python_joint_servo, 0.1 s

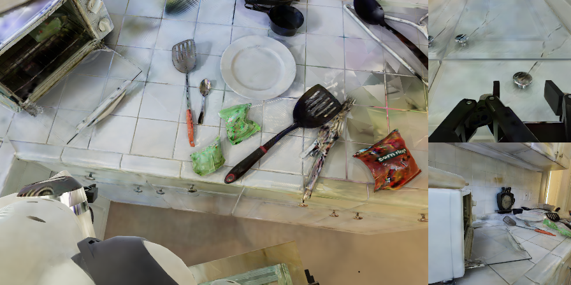R joints 40 4 -5 -149 -58 157 109, 398 252 -82, 37 -14 -92, 34 94 0, 54. Camera 150 -62 755, 33 -8 -94, -23 -97 0
arm.servo_j([0.693, 0.072, -0.094, -2.597, -1.020, 2.739, 1.911])
arm.gripper.move(0.054)

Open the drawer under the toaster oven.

arm.servo_j([0.685, 0.235, -0.130, -2.493, -1.154, 2.793, 2.030])
arm.gripper.move(0.055)
